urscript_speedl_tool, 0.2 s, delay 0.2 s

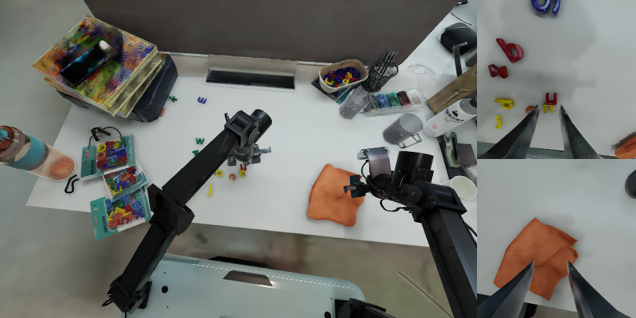R 353 640 174, -4 91 41, 99 -1 11, 50. L 8 698 256, 0 100 1, 99 0 11, 32. Camera 739, -1 93 36, 100 1 0

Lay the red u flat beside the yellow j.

speedl(in_tool([0.000, 0.000, 0.000, 0.00, 0.00, 0.00]), a=5) # right
rq_move(111) # right
speedl(in_tool([0.001, -0.002, 0.002, 0.00, 0.00, 0.00]), a=5) # left
rq_move(160) # left
